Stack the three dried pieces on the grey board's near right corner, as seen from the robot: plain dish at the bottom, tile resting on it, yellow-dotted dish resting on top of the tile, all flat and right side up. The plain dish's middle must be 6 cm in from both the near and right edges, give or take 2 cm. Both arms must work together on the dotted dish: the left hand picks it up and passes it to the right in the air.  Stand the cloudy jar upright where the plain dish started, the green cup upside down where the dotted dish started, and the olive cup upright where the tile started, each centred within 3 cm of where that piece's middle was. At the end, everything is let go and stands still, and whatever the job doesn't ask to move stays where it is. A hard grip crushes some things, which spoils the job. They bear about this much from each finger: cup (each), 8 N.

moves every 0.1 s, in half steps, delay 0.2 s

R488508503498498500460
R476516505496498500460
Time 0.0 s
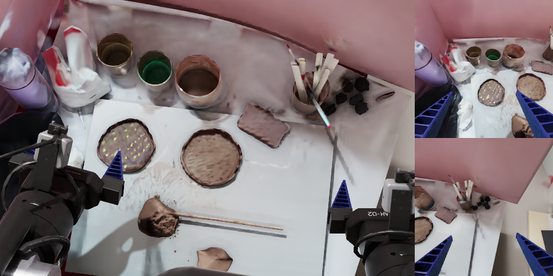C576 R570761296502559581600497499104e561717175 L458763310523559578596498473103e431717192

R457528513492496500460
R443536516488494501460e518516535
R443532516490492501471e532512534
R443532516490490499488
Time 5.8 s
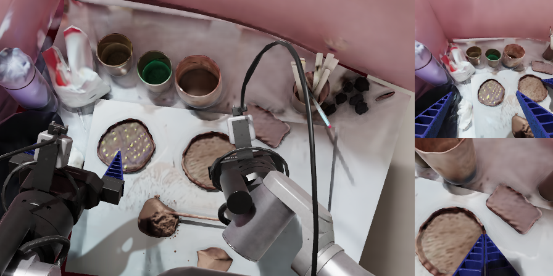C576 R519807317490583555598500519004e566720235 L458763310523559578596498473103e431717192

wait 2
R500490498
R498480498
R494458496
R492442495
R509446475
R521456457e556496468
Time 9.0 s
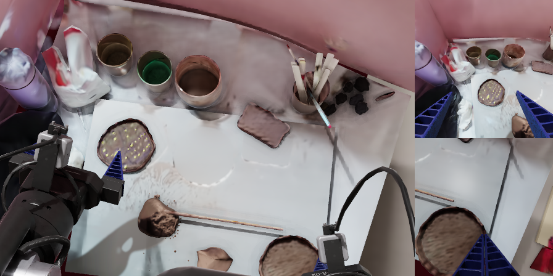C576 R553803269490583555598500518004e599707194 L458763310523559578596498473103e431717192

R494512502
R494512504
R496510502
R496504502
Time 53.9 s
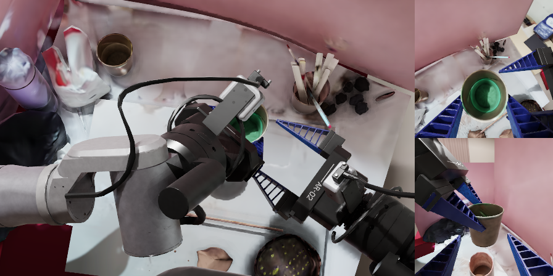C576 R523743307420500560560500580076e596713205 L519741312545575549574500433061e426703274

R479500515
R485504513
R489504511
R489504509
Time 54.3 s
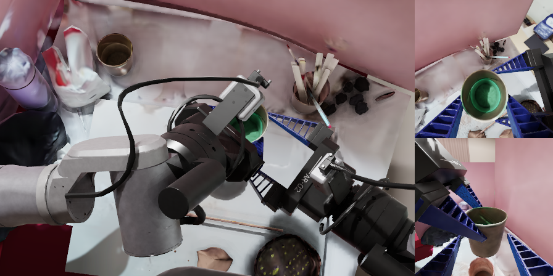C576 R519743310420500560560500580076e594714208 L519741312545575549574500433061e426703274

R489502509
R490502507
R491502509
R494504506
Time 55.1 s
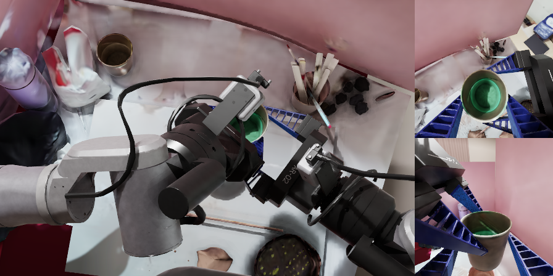C576 R515743313420500560560500580076e592715211 L519741312545575549574500433061e426703274

R500502500500500500495
R500502500500500500495
R502502500500500500495
R502502500500500500495
R500502500500500500495
R500500500500500500495
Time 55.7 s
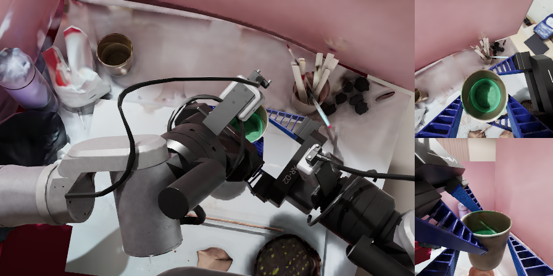C576 R515743312420500560560500580070e592715211 L519741312545575549574500433061e426703274

R500500500500500500495
R500500500500500500495
R500500500500500500495
R500500500500500500495
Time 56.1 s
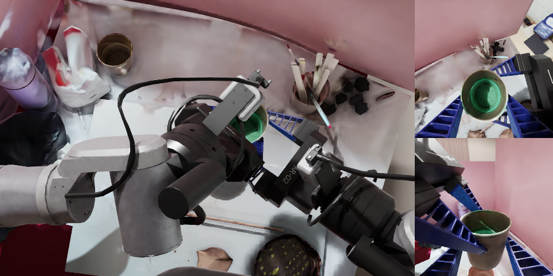C576 R515743313420500560560500580063e592715211 L519741312545575549574500433061e426703274

R498500498500500500495
R498500498500500500495
R498498500500500500495
R500498500500500500508
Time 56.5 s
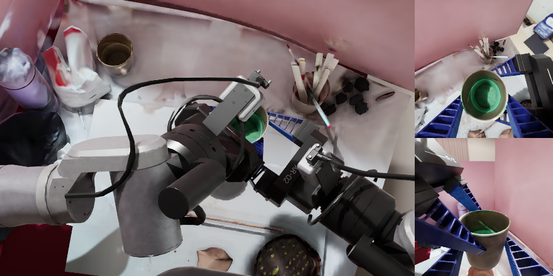C576 R515743313420500560560500580060e592715211 L519741312545575549574500433061e426703274

R500500498
hold
hold
L500500500500500500518
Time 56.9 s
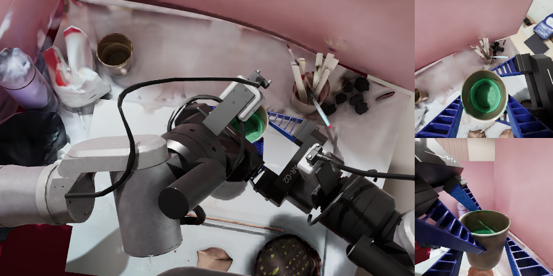C576 R515743313420500560560500580060e592715211 L519741312545575549574500433061e426703274

L500500500500500500518
L500500500500500500511
hold
L496492496
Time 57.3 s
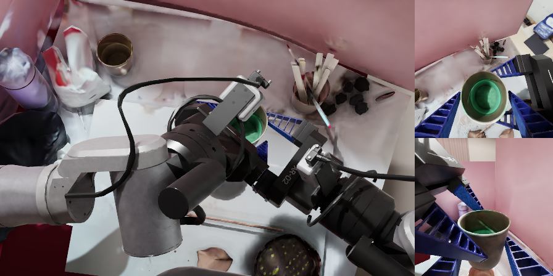C576 R515743312420500560560500580060e592715211 L519741312545575549574500433078e426703274

L491484491
L483472481
L480468475
L483472479
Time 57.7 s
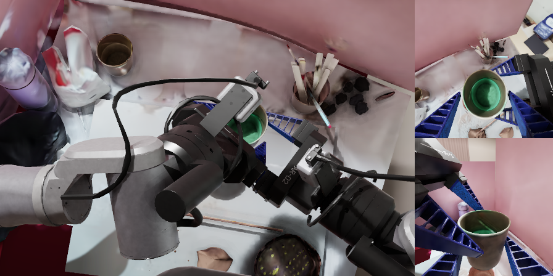C576 R515743312420500560560500580060e592715211 L517739311545575549574500433078e426702274

R500500502487500509500 L487478483
R500500502477500517500 L487482487
R498498502479500517500 L489484489
R498500500483498513500 L491486491
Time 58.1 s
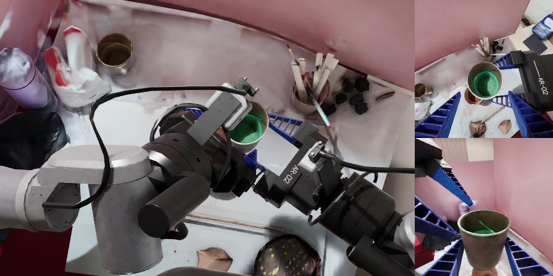C576 R515743312420500560560508580060e593714211 L514734307545574549574500433078e423701274

R500498500485498511500 L493488490
R500498502489500509500 L494492492
R498498502467500524500 L494492492e489480511
R498498502443500544500 L494492492e489476513
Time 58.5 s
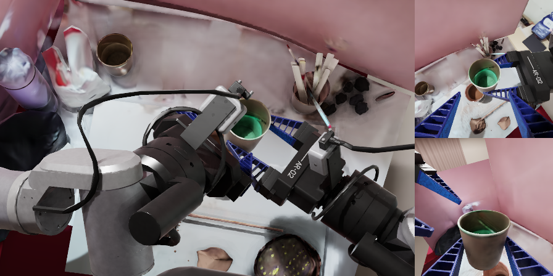C576 R515743312420500560558524578060e594713213 L512731305545574549574500433078e422700275

R500500502448500537500 L496492492
R498502500439498544500 L498498494
R498500502419498559500
R500500502416500563500
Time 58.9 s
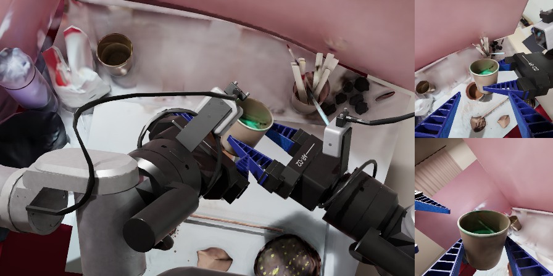C576 R515743312420500560545566560060e597711216 L511729305545574549574500433078e421697276

R500502500416500561500 Le495484508
R498502500416498561500 Le493482510
R498500502416498561500
R498502500416500561500
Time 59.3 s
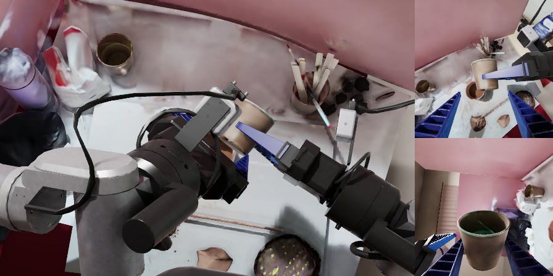C576 R515743313420500560502600503060e599709221 L511729305545574549574500433078e420696277

R500502500416500561500
R498502498416498563500e504488526
R500500500418500563500
R498502498425498555500 Le495482510
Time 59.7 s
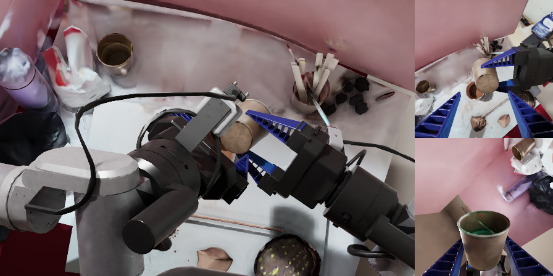C576 R516743313420500560457570443060e599707226 L511729304545574549574500433078e420695278

R498500498435498548500 Le495480510
R498498502454500533500
R498498500471500522500
R496496500487498511500
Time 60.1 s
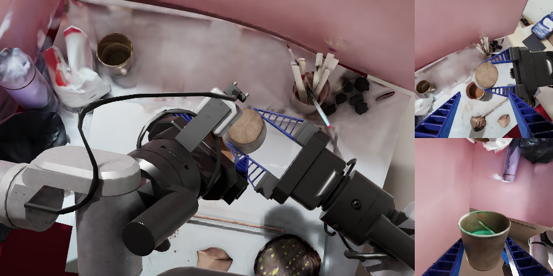C576 R516744313420501560441512420060e600705229 L511729304545574549574500433078e420693279

R498496500
hold
hold
hold
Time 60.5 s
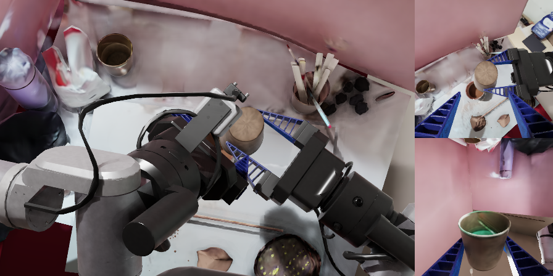C576 R516744313420501559441500420060e600705229 L511729304545575549574500433078e420693279

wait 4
L513520511500500500495
L523536519500500500495
L519540521500500500495
L509524511500500500495
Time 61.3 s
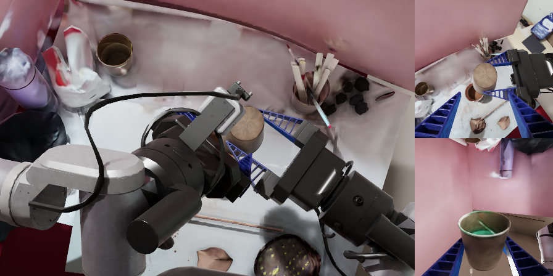C576 R516744313419501559441500419060e600705229 L513731306546574549574500432076e420693279

L507520510498498502495
L511520511
L511518511
L509516509
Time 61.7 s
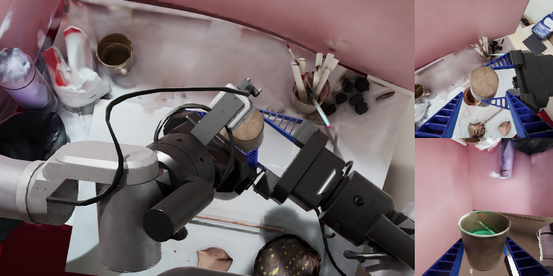C576 R516744313419501559441500419060e600705229 L516736308545574549574500432070e422695278

L506514508
L506512508
L506512508
L506514508
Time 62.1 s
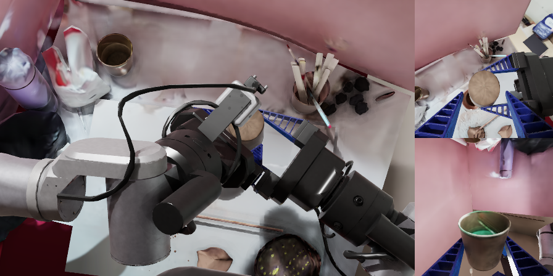C576 R516744313419501559441500419060e600705229 L518739310545574549574500433070e424696278

L504512506
L500508502
hold
hold
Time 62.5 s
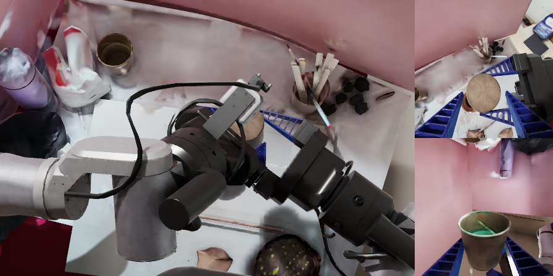C576 R516744313419501559441500419060e600705229 L519741311545574549574500433070e425697278

hold
L500502502500500500495
L500502502500500500495
L500500500500500500495
L500500500500500500495
L500500500500500500495
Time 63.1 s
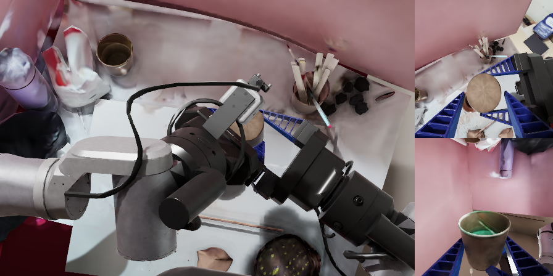C576 R516744313419501559441500419060e600705229 L519741311545575549574500433066e425697278

L500500500500500500495
L500500500500500500495
L500500500500500500495
L500500500500500500495
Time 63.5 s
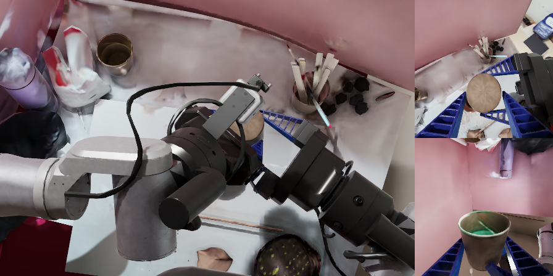C576 R516744313419501559441500419060e600705229 L519742311545575549574500433059e425697278

L500500500500500500495
L500500500500500500495
L500500500500500500495
L500500500500500500495
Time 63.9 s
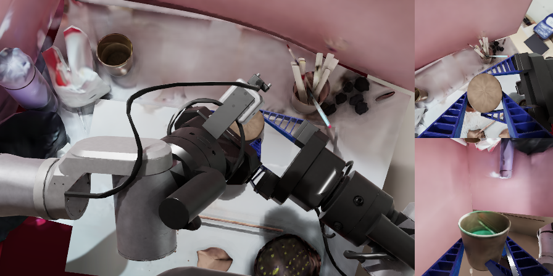C576 R516744313419501559441500419060e600705229 L519742311545575549574500433054e425697278

L502500500500500500495
L502500500500500500508
L500498500
hold
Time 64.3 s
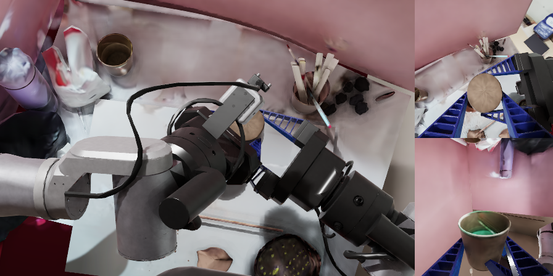C576 R516744313419501559441500419060e600705229 L519742311545575549574500433053e425697278

hold
R498500500500500500519
R498500500500500500519
R500500500500500500511
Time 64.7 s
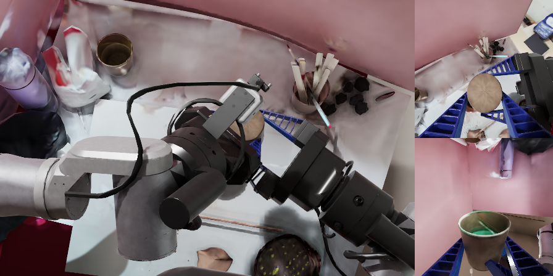C576 R516744313419501559441500419064e600705229 L519742311545575549574500433053e425697278

hold
hold
hold
hold
